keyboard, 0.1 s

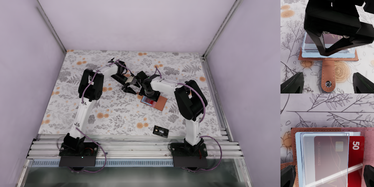R 98 821 447, 12 97 23, 91 -1 -42, 79. L 10 805 485, 81 45 -37, -41 -1 -91, 58. Camera 850, 4 87 49, 100 -4 0

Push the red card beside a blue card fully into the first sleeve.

R> x1 L> x1
